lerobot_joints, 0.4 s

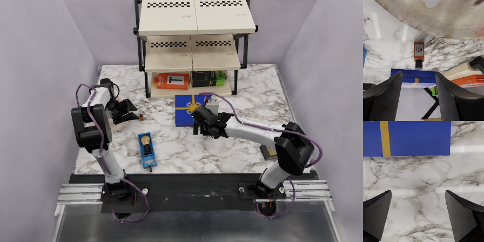R joints 50 93 61 -32 29 43, 273 -70 79, 62 0 -79, -1 -100 0, 79. L joints 11 109 79 -57 21 -97, 373 285 66, 10 -33 -94, 96 29 0, 48. Camera -179 54 929, 51 -1 -86, -1 -100 0
{"right_j1.pos": 50.0, "right_j2.pos": 92.6, "right_j3.pos": 61.4, "right_j4.pos": -31.8, "right_j5.pos": 28.7, "right_j6.pos": 43.4, "right_grip.pos": 95, "left_j1.pos": 10.7, "left_j2.pos": 109.3, "left_j3.pos": 79.0, "left_j4.pos": -57.0, "left_j5.pos": 20.6, "left_j6.pos": -96.9, "left_grip.pos": 58}

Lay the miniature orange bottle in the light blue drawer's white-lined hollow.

{"right_j1.pos": 50.0, "right_j2.pos": 92.6, "right_j3.pos": 61.4, "right_j4.pos": -31.8, "right_j5.pos": 28.7, "right_j6.pos": 43.4, "right_grip.pos": 96, "left_j1.pos": 9.7, "left_j2.pos": 110.9, "left_j3.pos": 76.6, "left_j4.pos": -51.2, "left_j5.pos": 20.4, "left_j6.pos": -97.2, "left_grip.pos": 58}
